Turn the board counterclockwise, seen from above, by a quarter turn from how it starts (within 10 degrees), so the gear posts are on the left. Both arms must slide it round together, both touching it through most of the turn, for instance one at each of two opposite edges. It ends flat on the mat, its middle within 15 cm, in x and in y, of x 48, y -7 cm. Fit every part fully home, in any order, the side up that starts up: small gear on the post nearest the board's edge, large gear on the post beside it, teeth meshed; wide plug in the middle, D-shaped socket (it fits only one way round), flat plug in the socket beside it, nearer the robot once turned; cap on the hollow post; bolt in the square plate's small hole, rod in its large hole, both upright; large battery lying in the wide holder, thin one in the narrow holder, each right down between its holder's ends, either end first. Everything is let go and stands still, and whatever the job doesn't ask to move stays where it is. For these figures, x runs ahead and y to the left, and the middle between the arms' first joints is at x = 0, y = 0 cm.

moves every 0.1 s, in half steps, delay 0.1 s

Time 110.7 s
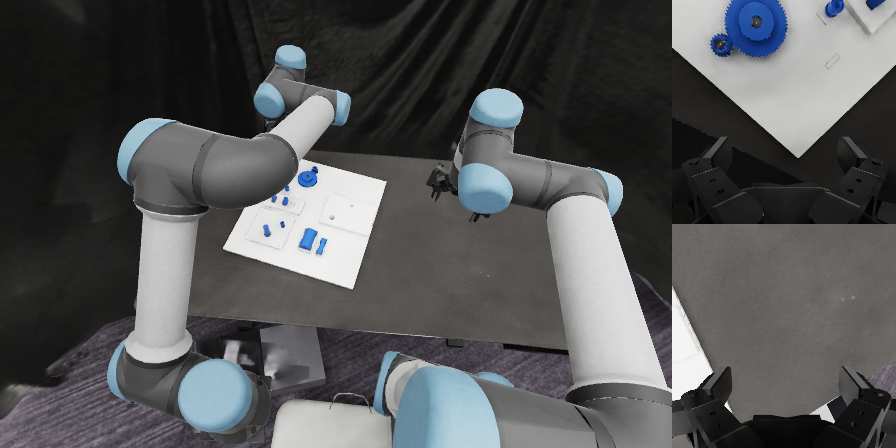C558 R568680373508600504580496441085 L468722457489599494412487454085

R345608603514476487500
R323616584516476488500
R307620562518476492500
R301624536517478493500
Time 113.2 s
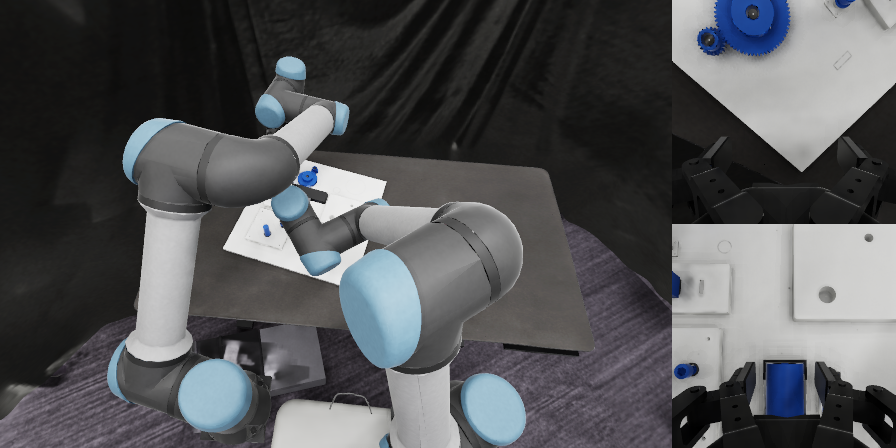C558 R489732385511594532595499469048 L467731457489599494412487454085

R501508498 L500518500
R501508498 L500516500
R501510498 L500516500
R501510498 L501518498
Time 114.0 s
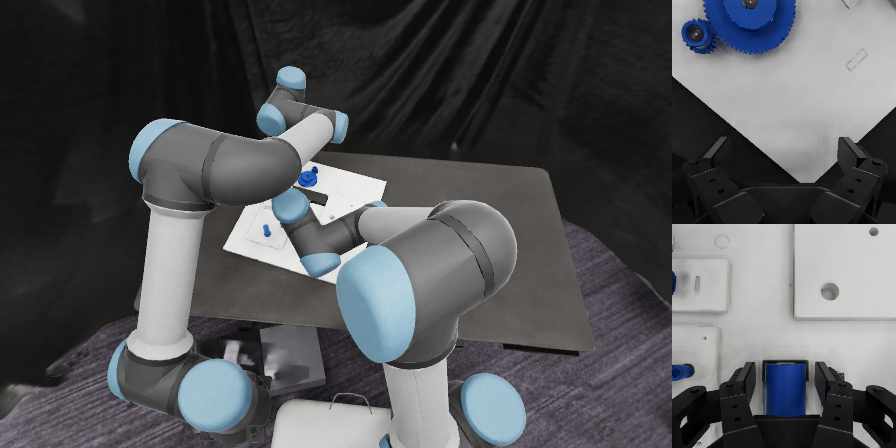C558 R489734385511594532595499469048 L467737456489599494412487454085

R501508498 L502506501
R502506501 L502506501
R502506501 L502508501
R501506503502500501500 L502506501
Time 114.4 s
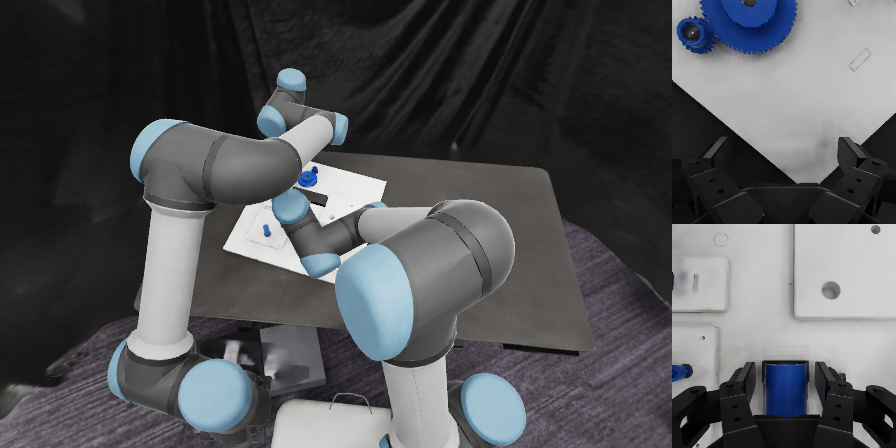C558 R489735385511594532595499469048 L467739456489599494412487454085

R499506502 L502506501
R500506500 L502504501
R501506498 L503504499
R501504498 L503504499
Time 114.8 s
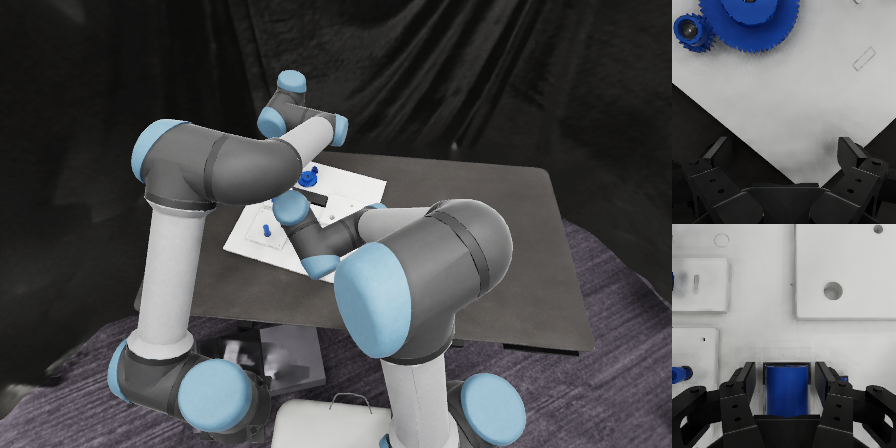C558 R489735386510594533595500469048 L467740457489599494412487454085

R500502500 L504502497
R502500501 L504502497
R501498503 L505500496
R501496503 L505498498
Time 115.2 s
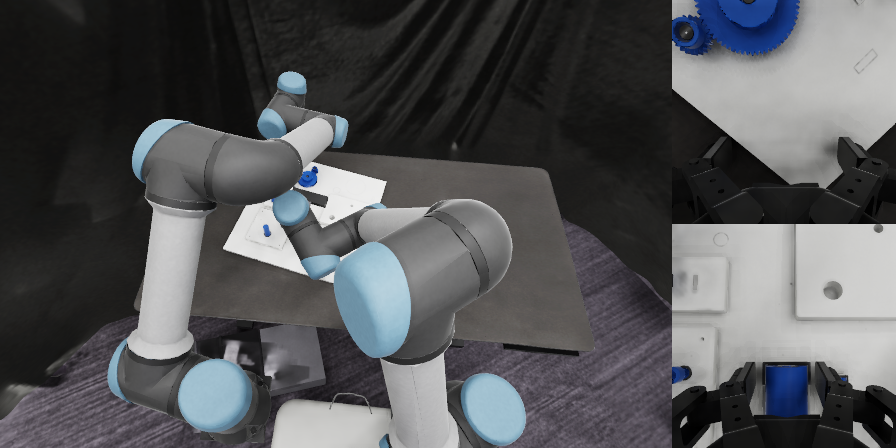C558 R489735386511594533595500469048 L467741456488599494412487454085

R499496502 L505496498
R499494502 L504496500
R498492504 L505496498
R498492504 L505496498
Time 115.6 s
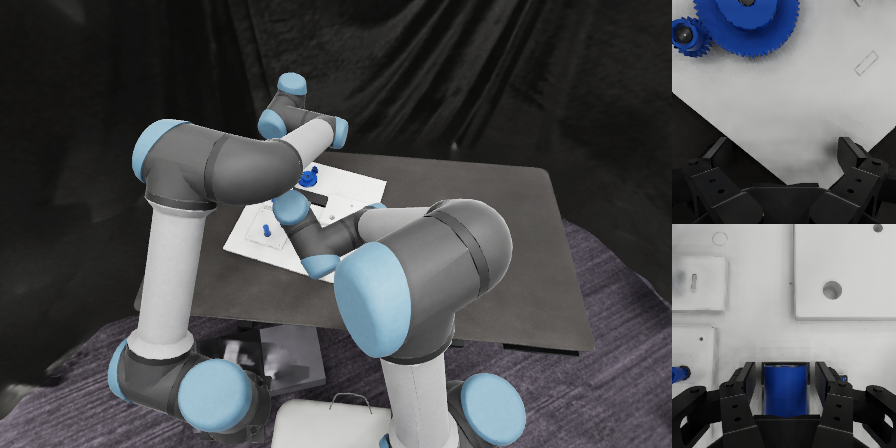C558 R489735385511594532595500469048 L467741456488599494412487454085

R498490504502500501460 L505494498
R498488504502500501460 L503496499
R498488504502500501460 L503496499
R499488502502500501464
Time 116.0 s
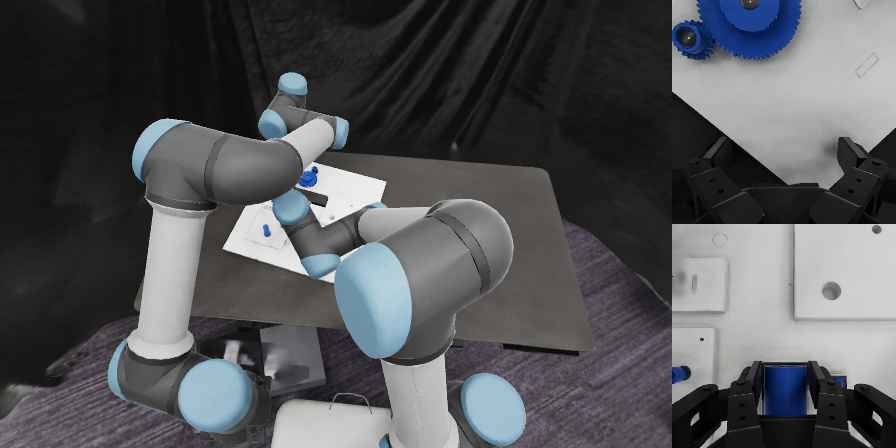C558 R489735385511594532595500469036 L468741456488599494412487454085

R499488502502500501464
R499488502502500501464
R498488504
R498488504
R498488504
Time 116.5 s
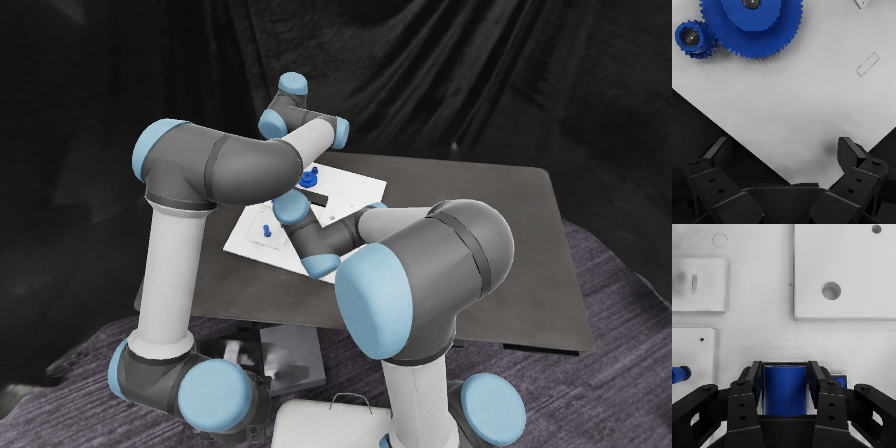C558 R490735385511594532595500469036 L468740455489599494412487454085

R498492504
R498494504
R498496504
R498496504
R499496502
R499496502
hold
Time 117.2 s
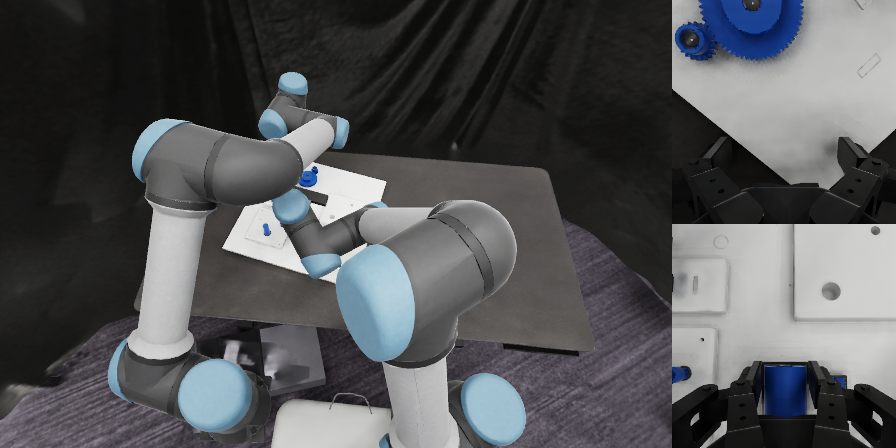C558 R489733385511594533595500469036 L468740455489599494412487454085

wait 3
R499500502
R503500499 L499500497
R506502497 L500500496500498500500
R515502492498498499490 L499498490500494500500
R525502491 L498498487500492500500
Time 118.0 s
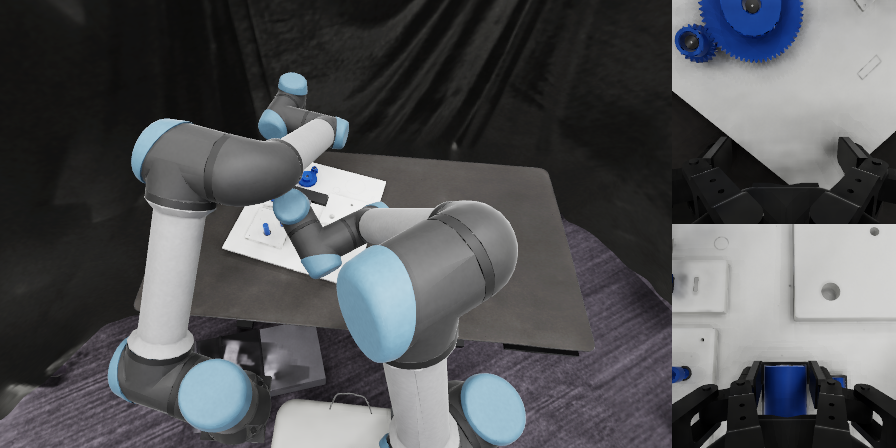C558 R490733385510594533595500470036 L468740455489599494413487453085

R533500490498494499490 L498498483500490500500
R535502489500492500490 L497498480500488500500
R538502489500490500490 L497498480500486500500
R530502491500492500490 L497498485500490500500
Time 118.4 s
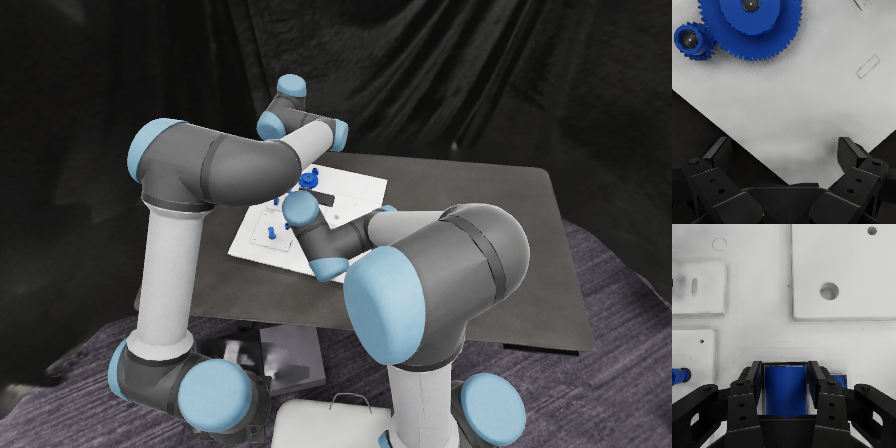C558 R494733384509594533597500474036 L468740452489599493416487448085

R532502492498492499490 L497500485500492500500
R532502492498490499490 L496500482500490500500
R537502490500488500490 L496500478500488500500
R537504490500488500490 L496500478500486500500
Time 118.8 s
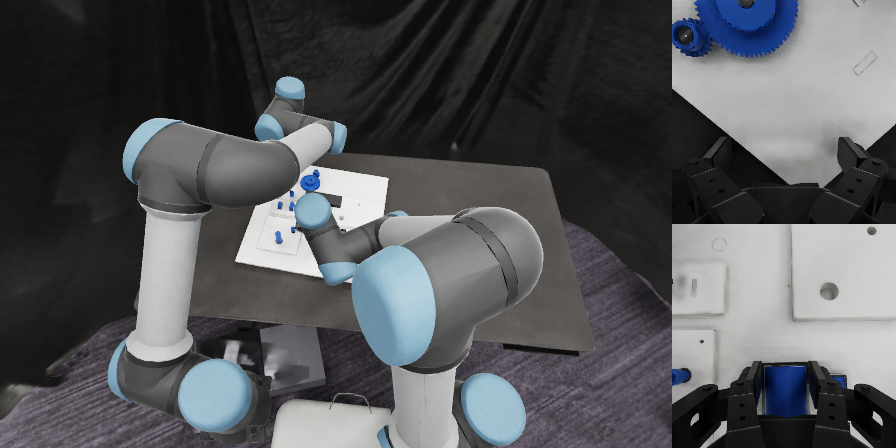C558 R500733382506594534598500482036 L467740448490599493420487441085

R532504492500492500490 L497500480500490500500
R532502495498490499490 L497500480500488500500
R535502494500490500490 L496500478500488500500
R538504493500488500490 L495500475500486500500
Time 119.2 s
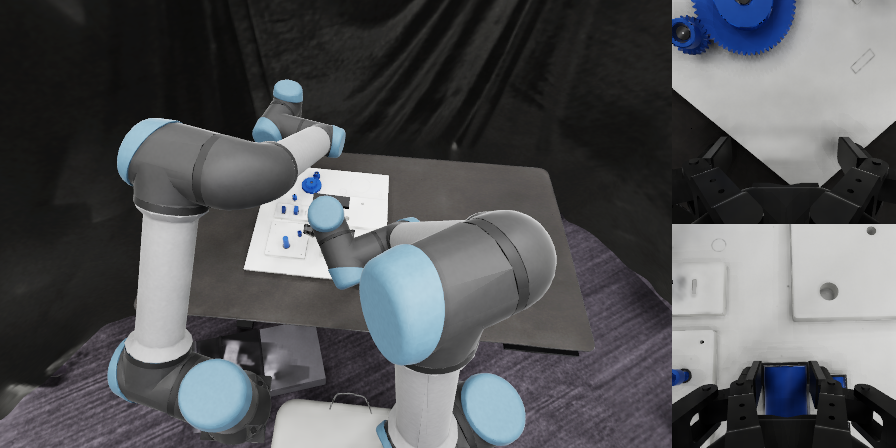C558 R505733381503594534599500490037 L466740444490599492425487435085

R538504493500488500490 L495500475500486500500
R528504495498492499490 L496502482500490500500
R530502496498490499490 L496502482500490500500
R531504494500490500490 L496502478500488500500
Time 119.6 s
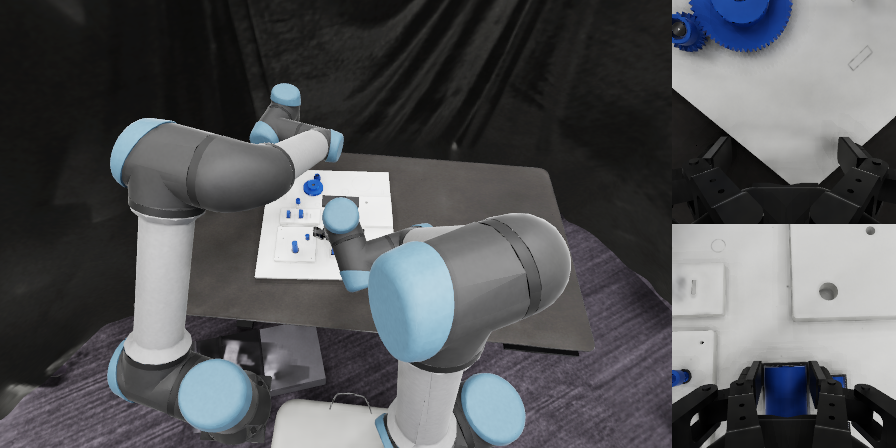C558 R509733380501594534600500496037 L466740441491599491429488430085

R538504493500486500490 L494500469500484500500
R535504494500488500490 L495500472500486500500
R536502497498486499490 L495502472500486500500
R538502498500486500490 L494502469500484500500
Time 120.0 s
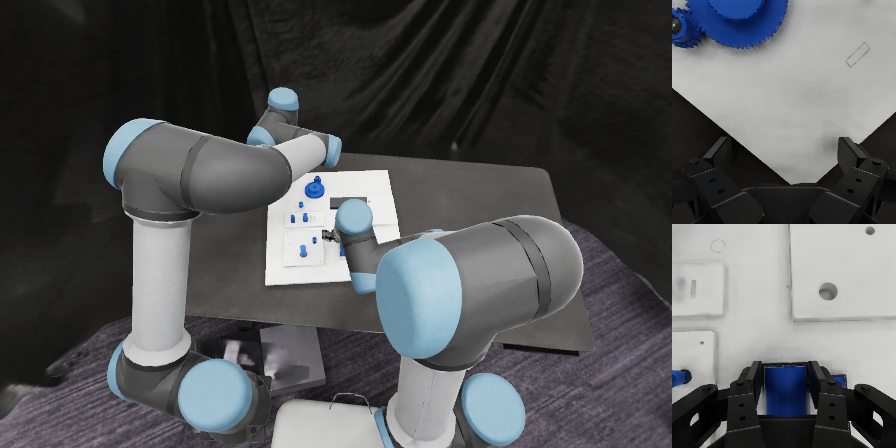C558 R515733380498594534600500506037 L465740436492599491437488424085

R538504498500484500490 L493500467500482500500
R530504498500488500490 L495500472498486499500
R528502499498488499490 L495502475498488499500
R528502499497486501490 L495502472500486500500
